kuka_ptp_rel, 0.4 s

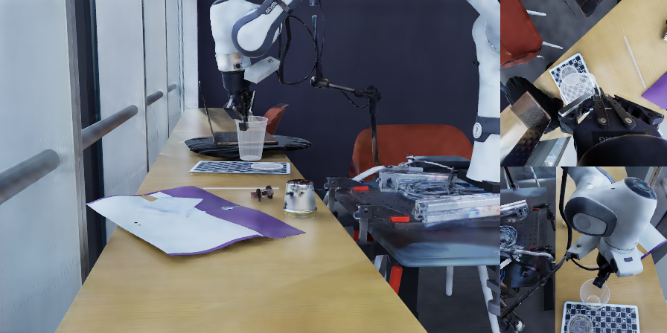R joints -6 34 -21 -102 -8 132 15, 563 -329 155, -15 -25 -96, 53 80 -29, 6. Camera 625 1153 323, -5 -98 -19, -100 5 0

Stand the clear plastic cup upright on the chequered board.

PTP_REL {A1 -5.30, A2 9.88, A3 1.66, A4 17.80, A5 3.22, A6 -7.41, A7 -3.07}
GRIP(6.9)
